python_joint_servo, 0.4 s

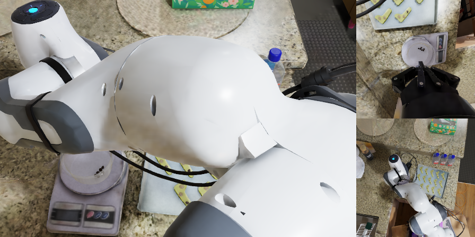R joints 14 16 5 -110 -1 126 -36, 579 194 113, 0 0 -100, -82 57 0, 0. Camera 90 180 812, 55 -24 -80, -37 -93 2
arm.servo_j([0.240, 0.283, 0.082, -1.923, -0.015, 2.201, -0.625])
arm.gripper.move(0.000)

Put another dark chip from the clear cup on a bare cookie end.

arm.servo_j([0.241, 0.275, 0.079, -1.940, -0.020, 2.206, -0.623])
arm.gripper.move(0.015)
